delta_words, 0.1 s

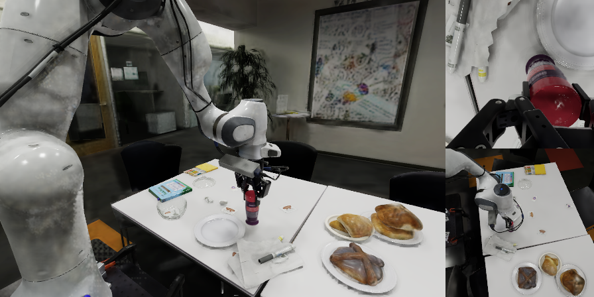R 90 402 687, 1 100 2, -68 -1 73, 50. Camera 534, -1 29 96, 100 3 0

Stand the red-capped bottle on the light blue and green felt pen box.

R left 45 up 19 away 28 tipnear 1 cw 2 close 40
